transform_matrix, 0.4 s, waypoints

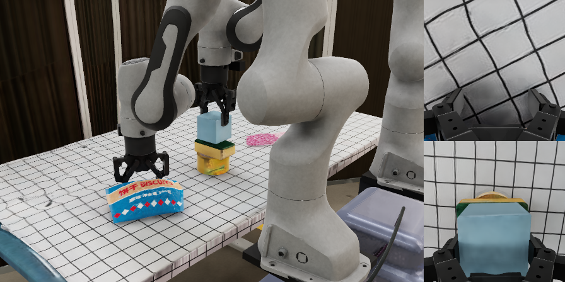R 403 59 152, -1 0 -100, -100 -5 1, 63. L 418 306 16, 0 0 -100, -47 -88 0, 70. Camera -432 933 549, 65 -67 -36, -72 -70 0
right matrix: 0.046 -0.999 -0.008 0.403 -0.999 -0.046 0.002 0.059 -0.003 0.008 -1.000 0.152; gripper: 0.063
left matrix: 0.881 -0.473 -0.001 0.418 -0.473 -0.881 0.001 0.306 -0.001 -0.001 -1.000 0.016; gripper: 0.070

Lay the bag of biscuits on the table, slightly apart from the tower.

right matrix: 0.043 -0.999 -0.002 0.402 -0.999 -0.043 0.001 0.060 -0.001 0.002 -1.000 0.143; gripper: 0.023
left matrix: 0.882 -0.472 -0.001 0.408 -0.472 -0.882 -0.002 0.313 0.000 0.002 -1.000 0.017
